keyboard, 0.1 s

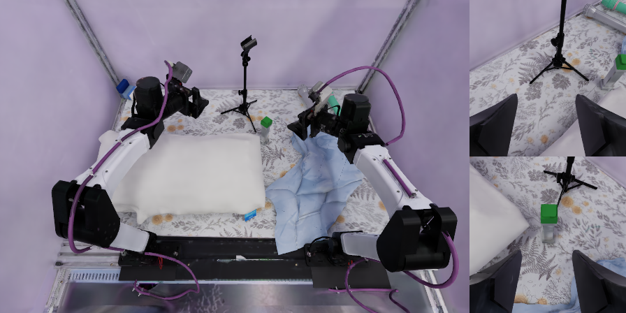R 187 617 495, -70 30 65, 68 -1 74, 56. L -131 575 565, 60 21 77, 79 0 -61, 61. Camera 855, -2 86 51, 100 2 0

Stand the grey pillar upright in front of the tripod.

esc
